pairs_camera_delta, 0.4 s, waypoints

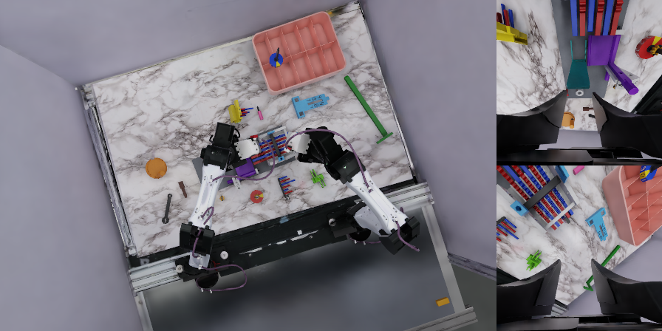R 226 -81 1285, -34 -36 87, 24 -93 -29, 60. L -81 -28 1345, 24 -4 97, 36 93 -5, 49. Camera 1462, 0 -5 -100

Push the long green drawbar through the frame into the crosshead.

R: position x=+90 y=-20 z=+11 rotation rx=+3.4 ry=-1.2 rz=+42.0 grip=+1 | L: position x=+0 y=+0 z=+0 rotation rx=+0.1 ry=+0.0 rz=+0.0 grip=+1
